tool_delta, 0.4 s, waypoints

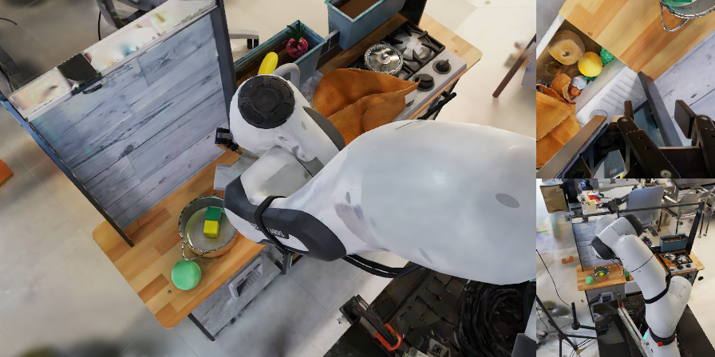R -33 738 438, -9 93 36, -99 -12 7, 48. Camera 944, 0 89 45, 100 0 0

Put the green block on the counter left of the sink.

R634577556518495507499
